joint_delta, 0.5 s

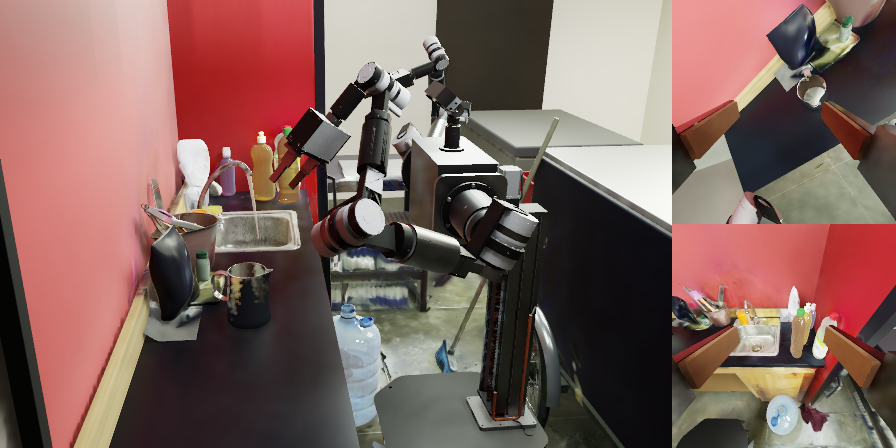R joints 140 32 -47 -115 127 93 43, 173 -534 415, 93 2 -36, 2 -100 -1, 74. L joints -26 69 -43 -99 -81 129 -29, 484 383 371, 63 0 -77, -51 -75 -42, 74. Camera 512 1775 774, -9 -93 -34, -99 10 0

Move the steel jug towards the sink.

L476522769649290349579500
